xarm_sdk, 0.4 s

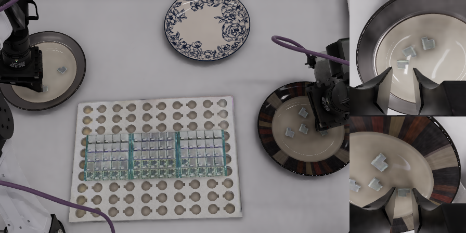R 303 -258 26, 23 4 -97, 27 -96 3, 26. L 398 425 46, -12 34 -93, 98 19 -6, 32. Camera -2 5 854, 36 9 -93, 4 -100 -8
right.set_servo_cartesian([303.3, -258.4, 25.9, 178.5, -13.5, 15.8])
right.set_gripper_position(253)
left.set_servo_cartesian([398.3, 425.1, 45.9, -176.6, -21.0, 99.9])
left.set_gripper_position(310)

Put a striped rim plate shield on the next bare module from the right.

right.set_servo_cartesian([307.8, -257.7, 41.1, 178.1, -16.3, 16.0])
right.set_gripper_position(250)
left.set_servo_cartesian([398.9, 425.2, 45.4, -176.8, -21.0, 99.9])
left.set_gripper_position(321)
